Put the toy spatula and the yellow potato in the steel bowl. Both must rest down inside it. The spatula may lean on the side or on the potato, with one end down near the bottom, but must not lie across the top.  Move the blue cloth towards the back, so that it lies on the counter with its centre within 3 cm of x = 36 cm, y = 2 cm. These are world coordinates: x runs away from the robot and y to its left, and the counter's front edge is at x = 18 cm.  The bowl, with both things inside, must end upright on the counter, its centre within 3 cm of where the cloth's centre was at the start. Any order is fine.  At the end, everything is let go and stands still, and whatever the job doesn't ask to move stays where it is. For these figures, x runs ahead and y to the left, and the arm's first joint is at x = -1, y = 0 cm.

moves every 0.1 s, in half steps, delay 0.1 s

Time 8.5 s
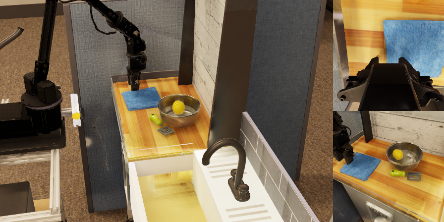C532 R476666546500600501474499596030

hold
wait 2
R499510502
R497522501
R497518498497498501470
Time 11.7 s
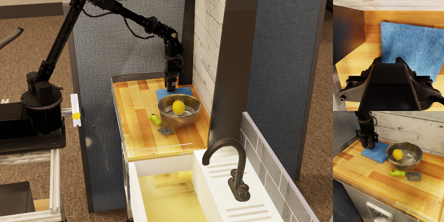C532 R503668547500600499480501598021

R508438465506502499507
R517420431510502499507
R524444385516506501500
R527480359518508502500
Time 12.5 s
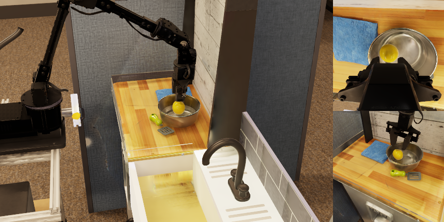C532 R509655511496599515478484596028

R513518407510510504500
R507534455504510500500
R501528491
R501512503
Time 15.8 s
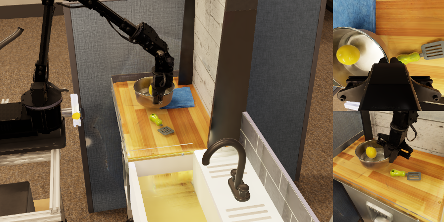C532 R492658514494598521483478596004

R443510561
R467522534
R489528514
R501526503
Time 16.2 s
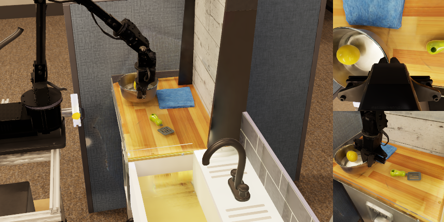C532 R483660523496598521482478596004

R498524499
R498514499
hold
hold
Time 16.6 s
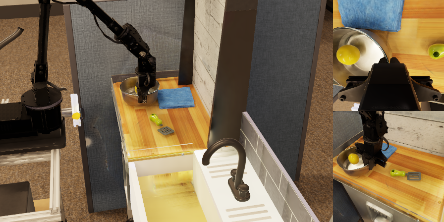C532 R483664523497598522482478596004

hold
R500500500499500502518
R500500500499500502518
R500500500500500500514
hold
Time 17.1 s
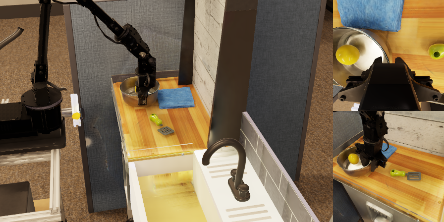C532 R483664523496598522483478596020

hold
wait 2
R501480494
R504462490
R515452472496530502518
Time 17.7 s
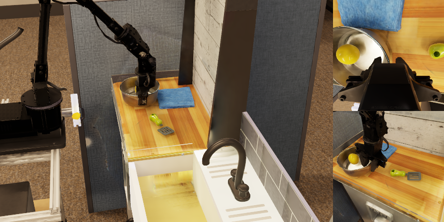C532 R483663523495597522482478596021

R527448456489560503517
R536470442486584503510
R538492443483594504500
R536506442482596506500
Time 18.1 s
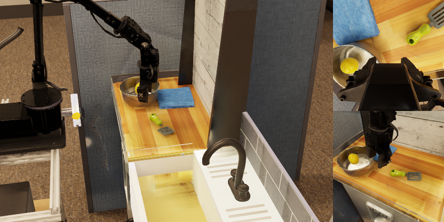C532 R487656516500599515526486595038

R535508444482594506500
R530528448484584507500
R528544451487574506500
R515552469492542505500
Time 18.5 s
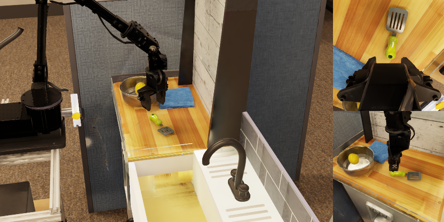C532 R493660506501600503578498562039

R508550484496514502500
R503530492
R500512493
R503502492
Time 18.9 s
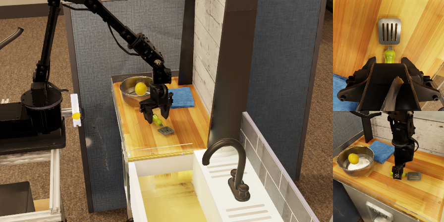C532 R494667504499600500585501553039

R503502495
R503502495
R503500492
R501500494
hold
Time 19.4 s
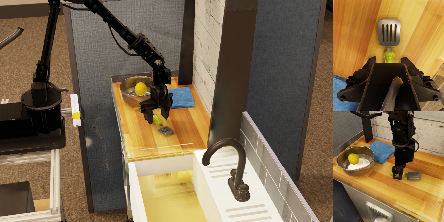C532 R494667504499600500585501552039

hold
hold
R500512500
R502522501
R500516500500500500468
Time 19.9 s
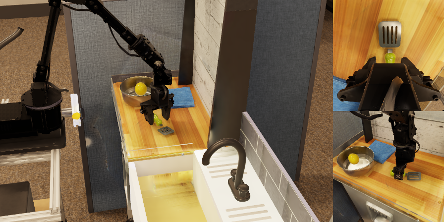C532 R495668504500600500586500552039

R498506499502500501468
R500500500500498500481
R500500500500498500489
R499500502500500500489
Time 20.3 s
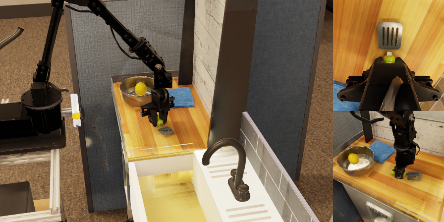C532 R495670503500600500586500551018

R499500502500500500489
R499480502
R499462502
R488432523504472498490
R478410543509446494490
R468432567514422490490
